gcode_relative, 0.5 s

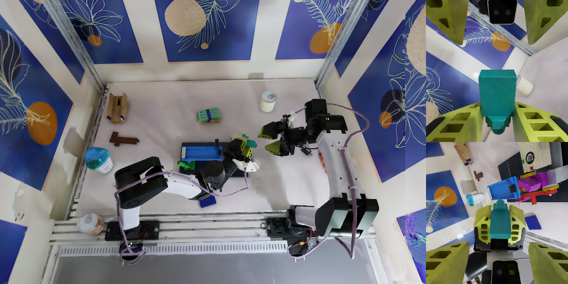R 237 -185 252, 20 81 -55, -31 -48 -82, 55. L 258 -132 209, 76 -64 10, -31 -49 -82, 25. Camera -169 -15 949, 51 1 -86, -2 -100 -2

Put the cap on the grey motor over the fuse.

T1 G91 G1 X4.9 Y20.3 Z-12.6 A-0.2 B-0.2 C-0.1 S55.6
T2 G91 G1 X-0.3 Y-0.7 Z1.3 A0.0 B0.0 C-0.2 S0.0
